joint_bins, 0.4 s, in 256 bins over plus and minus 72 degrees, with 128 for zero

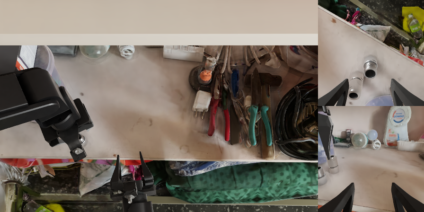R joints 5 1 23 -82 -2 -13 -13, 427 -67 55, 99 17 1, 17 -99 -1, 50. L joints 75 -11 -104 65 -15 -68 8, 485 71 72, 0 -1 -100, -50 87 -1, 58. Camera 241 -154 728, 44 2 -90, 1 -100 -2

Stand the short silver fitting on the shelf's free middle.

128 128 128 128 128 128 128 129 126 129 125 124 126 132 130 148
